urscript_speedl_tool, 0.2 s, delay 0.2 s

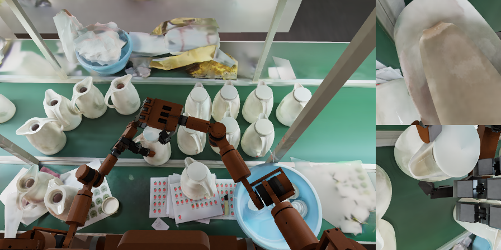R -156 1049 518, 9 100 0, 36 -3 -93, 48, tips -129 -47 137, -173 -124 122, -120 -130 129, -98 -156 116. L -183 1146 492, 76 42 -50, 14 64 76, 89, tips -127 31 147, -189 154 115, -162 182 115, -131 203 105. Camera 1271, -1 88 47, 100 2 0

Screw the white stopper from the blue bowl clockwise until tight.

speedl(in_tool([0.001, 0.008, 0.001, -0.05, 0.00, 0.34]), a=5) # right
rq_move(151) # right
set_thumb([0.000, 0.000, 0.000]) # right
set_index([0.000, 0.000, 0.000]) # right
set_middle([0.000, 0.000, 0.000]) # right
set_ring([0.000, 0.000, 0.000]) # right
speedl(in_tool([0.001, -0.005, 0.004, 0.00, 0.00, 0.00]), a=5) # left
rq_move(71) # left
set_thumb([0.000, 0.000, 0.000]) # left
set_index([0.000, 0.000, 0.000]) # left
set_middle([0.000, 0.000, 0.000]) # left
set_ring([0.000, 0.000, 0.000]) # left
